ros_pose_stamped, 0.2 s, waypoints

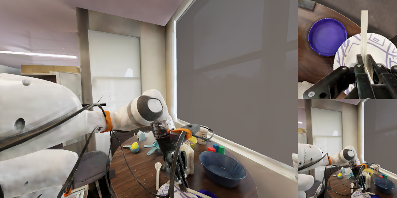R 442 -241 91, 13 -43 -89, -95 -30 1, 13. Camera 215 -456 400, 44 90 -6, 90 -44 -2
pose: {position: {x: 0.4424, y: -0.2415, z: 0.0915}, orientation: {x: 0.784, y: -0.576, z: 0.185, w: 0.140}}
gripper: {position: 0.0134}

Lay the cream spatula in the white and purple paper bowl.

pose: {position: {x: 0.4411, y: -0.2571, z: 0.0936}, orientation: {x: 0.781, y: -0.577, z: 0.192, w: 0.140}}
gripper: {position: 0.0000}
